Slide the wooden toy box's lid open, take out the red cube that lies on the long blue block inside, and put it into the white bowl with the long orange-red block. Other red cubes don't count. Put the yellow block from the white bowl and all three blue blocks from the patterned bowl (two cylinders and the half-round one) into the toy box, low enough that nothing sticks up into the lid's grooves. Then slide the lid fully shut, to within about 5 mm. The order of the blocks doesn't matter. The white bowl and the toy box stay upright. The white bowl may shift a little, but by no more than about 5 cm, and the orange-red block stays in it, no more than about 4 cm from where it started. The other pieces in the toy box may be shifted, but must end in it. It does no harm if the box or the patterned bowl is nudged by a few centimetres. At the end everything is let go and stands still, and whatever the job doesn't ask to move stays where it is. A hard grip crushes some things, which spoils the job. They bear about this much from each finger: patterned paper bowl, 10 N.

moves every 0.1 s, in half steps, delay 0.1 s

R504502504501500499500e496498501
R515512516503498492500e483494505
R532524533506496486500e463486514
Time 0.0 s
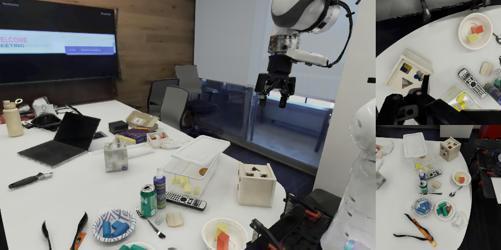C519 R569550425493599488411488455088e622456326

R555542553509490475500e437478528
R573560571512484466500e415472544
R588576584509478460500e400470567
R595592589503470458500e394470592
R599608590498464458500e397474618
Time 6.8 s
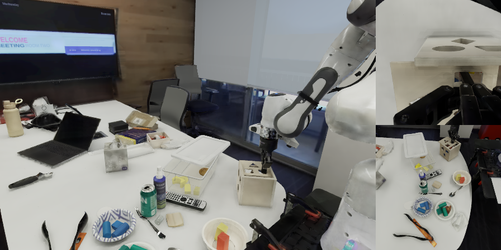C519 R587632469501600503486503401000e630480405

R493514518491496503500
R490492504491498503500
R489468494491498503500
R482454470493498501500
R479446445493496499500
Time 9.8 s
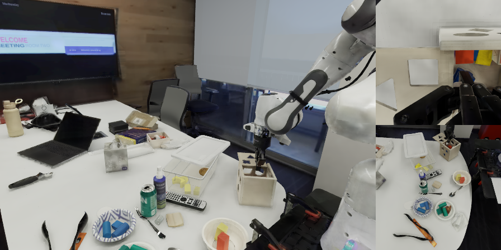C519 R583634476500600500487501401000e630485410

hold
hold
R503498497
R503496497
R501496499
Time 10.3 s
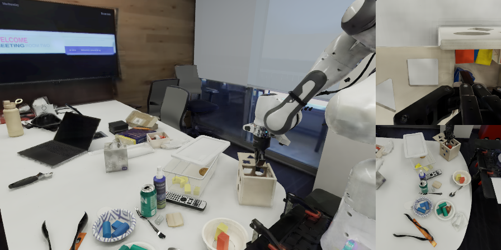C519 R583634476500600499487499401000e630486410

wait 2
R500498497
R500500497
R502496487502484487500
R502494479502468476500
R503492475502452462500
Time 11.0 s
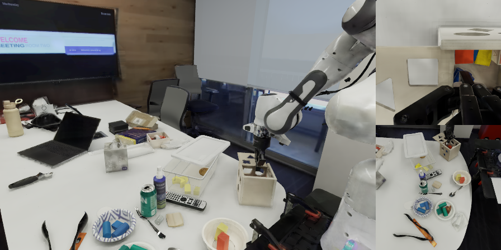C519 R583635475502600499493499400000e628486410

R505488473505442453500
R511486483509440452500
R520488492515440455500
R528494500517442458500
R534500506519444459500
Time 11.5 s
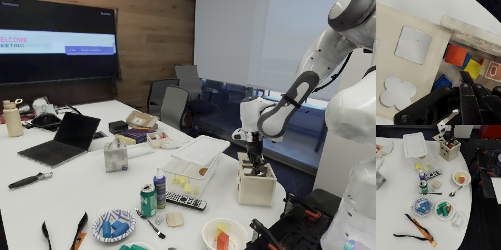C519 R582635470526596507530499405000e619484412

R534506509520450463500
R530510513522456465500
R528514517522466468500
R527518521523474469500
R521522521523480475500
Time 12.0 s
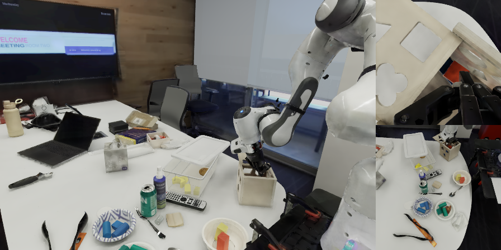C519 R587638472542587526556498417000e612484414

R517528520520484480500
R510528516514492489500
R504526513511496494500
R501524516509498497500
R498522516508500500500
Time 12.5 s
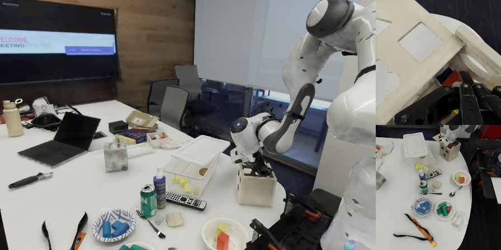C519 R590641473547581534561497421000e608487416

R498524516507500501500
R497524514507500501500
R498520513507500501500
R497516511507500501500
R496512513507500499500
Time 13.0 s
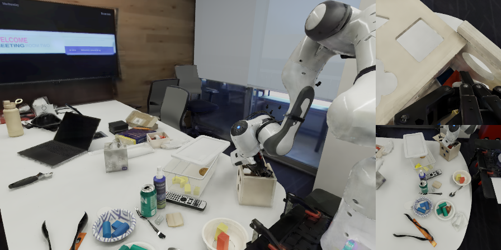C519 R590643473547581534561498421000e608488417

R497512511506500500500
R497512511506500500500
R497512508
R497512506
R496512501
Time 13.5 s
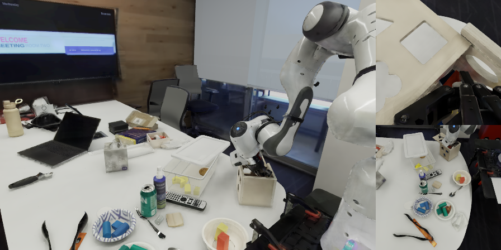C519 R590643475548580537561499421000e607489418

R499512499
R497512497
R499512496
R499512496
R499512496
R499510496
R499510496
R499510496
R497508491497504506500
R497504486493508510500
R495504480490510513500
R493504473487514518500
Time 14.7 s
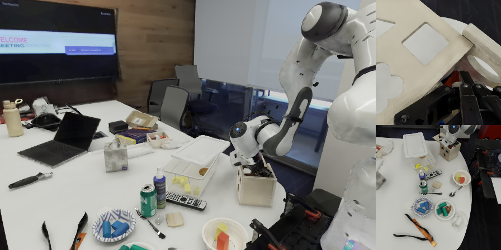C519 R590643475548580536560500420000e606489418

R493504467484514521500
R490504462483514522500
R489506457481514524500
R488506453480512522500
R488506453480512522500
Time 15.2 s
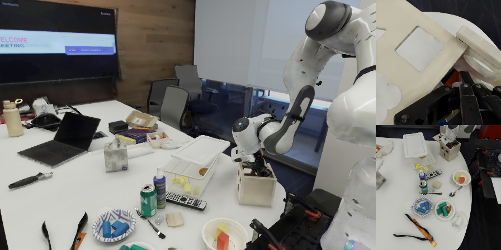C519 R590643474544585530553502415000e609488417

R488506453480512522500
R486506455481514524500
R486506455481514524500
R486506455481512524500
R485506456483512522500
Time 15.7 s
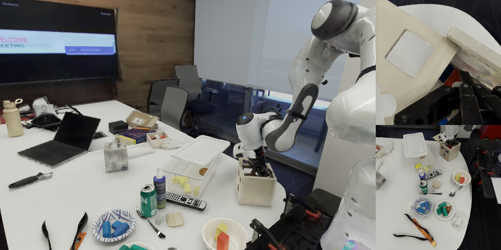C519 R589644472538590522545503411000e613488416

R485506456483512522500
R485506456483512522500
R483506455484512524500
R483506455484512524500
R483506455484514524500
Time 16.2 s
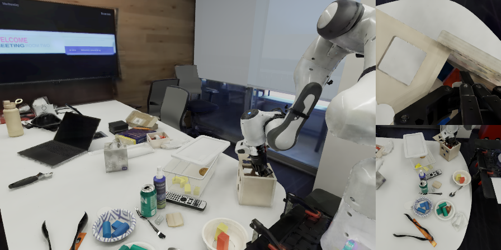C519 R589644471532593516537503407000e617487415

R482506453484514524500
R482508456484512524500
R482508456486512525500
R482508459487508521500
R482506462489504517500
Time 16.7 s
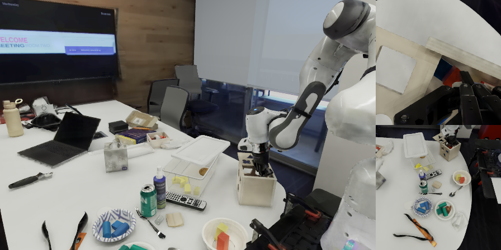C519 R589644469524597509527503404000e621488414

R483506463490500513500
R482506464490498510500
R482506464490498510500
R482506464490498510500
R482506464490498510500
R482506464490498510500
R483506466490498510500
R483506466490498510500
R483506466490498510500
R483506466490498510500
R483506466490496510500
R483506466490496510500
R481506463490498510500
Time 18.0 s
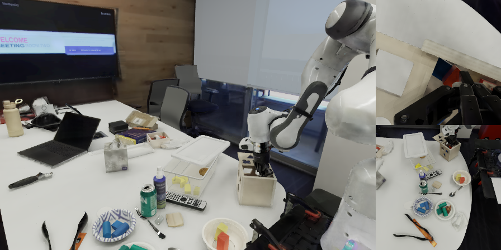C519 R589644469523597509526503403000e622488414

R476506462490498510500
R474506459490498510500
R469506457490498510500
R472506457490498510500
R475506460491498508500
R479506462491500508500
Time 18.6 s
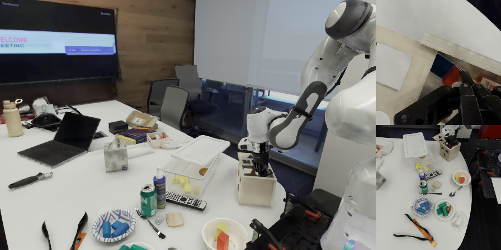C519 R587644468522597508527502404000e622488414

R481506463491500508500
R482506464491500508500
R482506464491500508500
R482506464491500508500
R482506464491500508500
R482506464491500508500
R482506464491500508500
R482506464491500508500
R482506464491500508500
R482506464491500508500
R481506466493494507500
R478506469493490507500
R476506470493484507500
R473506470493480504500
R472506471493478504500
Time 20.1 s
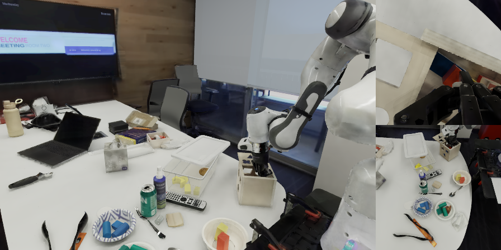C519 R587644468522597509530502405000e622488414

R472506474493476504500
R472506474493476504500
R473506476494476503500
R475506477494476503500
R476506479494476503500
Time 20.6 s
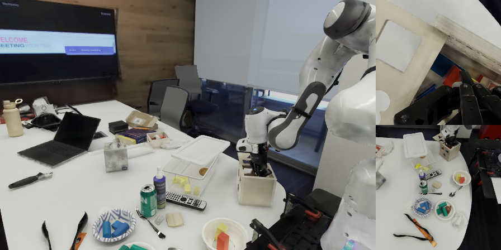C519 R585644468522597511541501409000e621488414

R479506479496482504500
R482506479494488506500
R483506477494492506500
R485506476494492506500
R486506477494492506500
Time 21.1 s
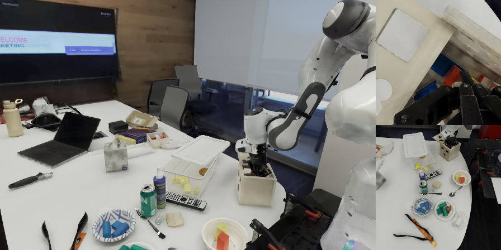C519 R584644468523597513545501411000e620488415

R486504477494492506500
R486504477494494506500
R486504477494494506500
R486504477494494506500
R486504477494494506500
R486504477494494506500
R486504477494494506500
R486504477494494506500
R489498483494494506500
R492492489494494506500
R494486494494494506500
R497482500494494506500
R493470499493508510500
R487460496493522515500
R482452498494540520500
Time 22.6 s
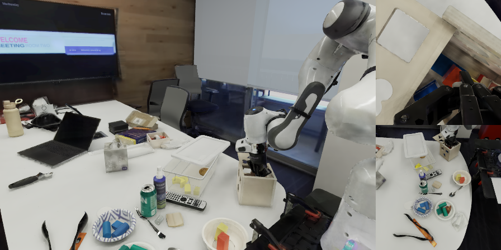C519 R584644468522597510544500410000e621488414

R482448501497552523500
R486452503507568518514
R491458503517580514513
R493462501521588510521
R496464499524592507511
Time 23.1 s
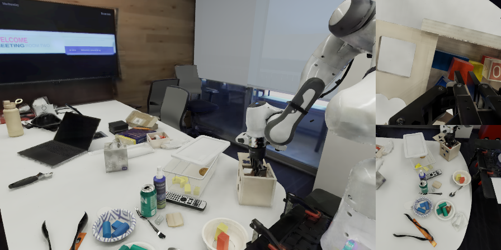C519 R581641469515599505505504400013e623487413

R500466497525594506520
R503464497527594505511
R504464499528594503520
R506462500527594502511
R506462500524578502514
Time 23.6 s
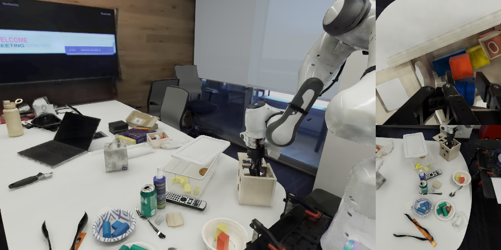C519 R580641470516598509446517418039e619485413

R504462499520562503505
R506464497513536502500
R509466494508518500500
R509468494506508500500
R510470493
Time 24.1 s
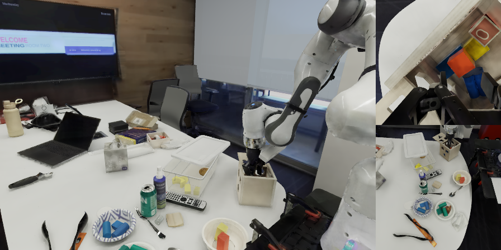C519 R580640470519597512422522441049e615484413

R507470493
R507470493
R506470494
R506474497
R504482499
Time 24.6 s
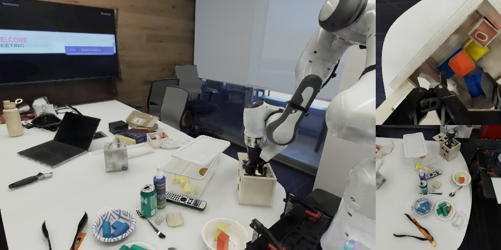C519 R581637470519597513422523442049e615481411

R501492499
hold
R497508500
R497508503
R497508503
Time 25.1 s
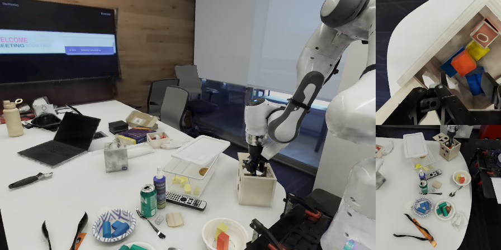C519 R581635469520597514422524442049e614479410

R496508501
R494508503
R494508503
R496508504
R497506506
R497504506
R499502504
hold
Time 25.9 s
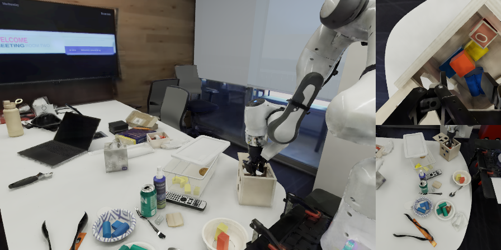C519 R581636469519597513422523442049e614480410

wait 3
R500508500
R503516500
R503522500
R504524501
R506522503
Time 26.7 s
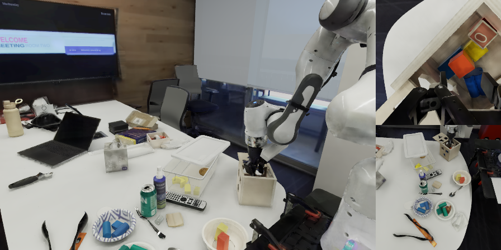C519 R581638469519597512422523442049e614481411

R504520504
R504518504
R504516504
R504516504
R504516504
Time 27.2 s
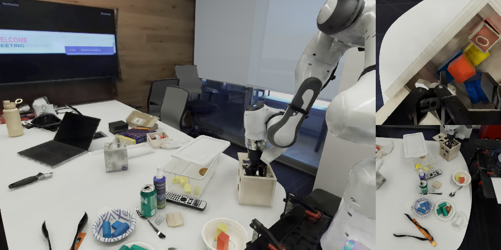C519 R581641469519597512422522441049e615484413

R504516504
R504516504
R503516503
R503518503
R503518503
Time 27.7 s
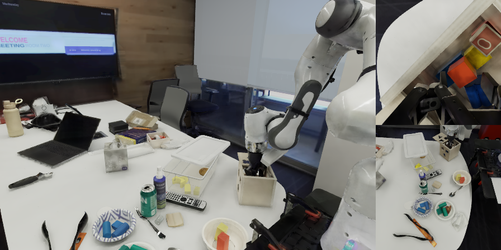C519 R582643469519597512422522441049e615486414

R504518504
R503518506
R503518506
R503518503
R503518503
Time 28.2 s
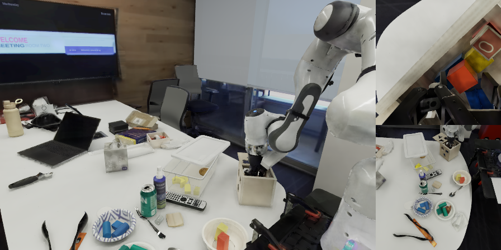C519 R582647469519597512422523441049e615488416

R503514503
R501508504
R500504506
R501502507
R503502506
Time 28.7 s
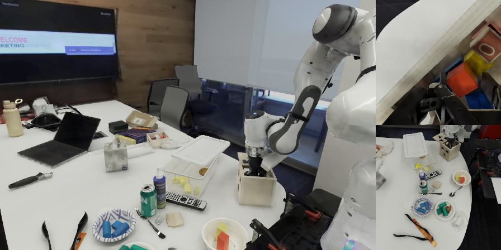C519 R582648468519597512422522441049e615489417

R501502504
hold
hold
hold
hold
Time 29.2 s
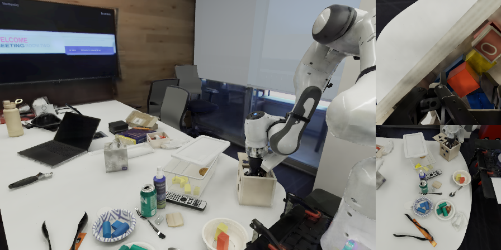C519 R583648469519597513422523442049e615490417

hold
R500498500501500501460
R500500500501500501460
R501500499500502500460
R501500499500502500460
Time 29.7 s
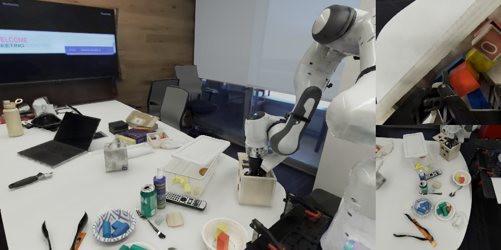C519 R582648469519597514422523442043e615489417

R501500499500500500460
R501500499500500500460
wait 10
R500490497
R499478499
R499468499
R496458499
R494448497
R492442494
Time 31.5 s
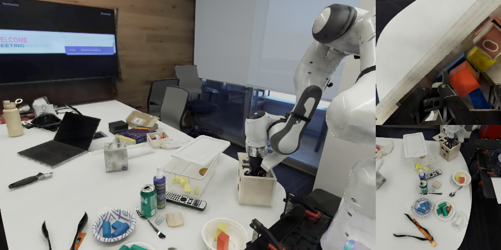C519 R582647470519597514421524443043e615488416

R487420487
R486404483
R483380469496492499490
R483366457493488496490
R478356432489474494490
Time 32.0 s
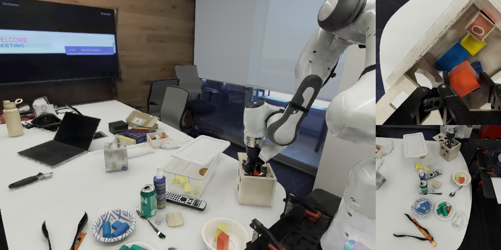C519 R578635470516598514421521443043e614480410

R477352411485460493490
R472384377479444490490
R469418354475434488490
R466458337472428488490
R462486333472426488490
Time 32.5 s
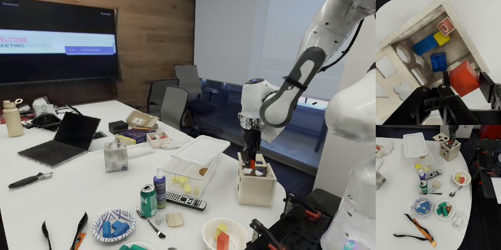C519 R565615452510599508443513419043e610464393

R459504336470426490490
R456512341472426491490
R455522348473434493490
R455530354477444494490
R451544358480456494490
